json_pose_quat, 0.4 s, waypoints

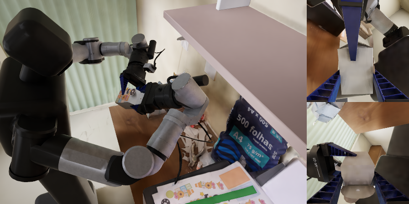R 328 -21 233, -41 69 -59, -59 -70 -41, 62. L 313 15 224, -44 -86 -25, -66 13 74, 64. Camera 189 -627 816, 24 68 -69, 94 -34 0
{"right": {"position": [0.328, -0.021, 0.233], "rotation": [0.319, -0.864, 0.222, 0.319], "gripper": 0.062}, "left": {"position": [0.313, 0.015, 0.224], "rotation": [0.610, 0.656, -0.439, 0.072], "gripper": 0.064}}

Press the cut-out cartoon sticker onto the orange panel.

{"right": {"position": [0.328, -0.022, 0.233], "rotation": [0.319, -0.865, 0.222, 0.319], "gripper": 0.059}, "left": {"rotation": [0.610, 0.655, -0.439, 0.071], "gripper": 0.080}}
